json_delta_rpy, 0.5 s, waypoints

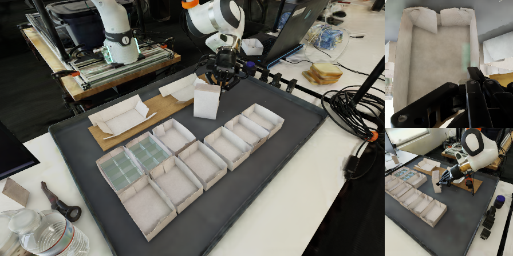R 579 69 73, 46 -69 -56, 82 57 -3, 3. Camera 919 -362 469, -52 47 -72, 66 75 1

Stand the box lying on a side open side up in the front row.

{"arm": {"position": {"x": 5.5, "y": 3.9, "z": -7.0}, "rotation": {"roll": 1.7, "pitch": -0.6, "yaw": 0.0}, "grip": 0.00}}
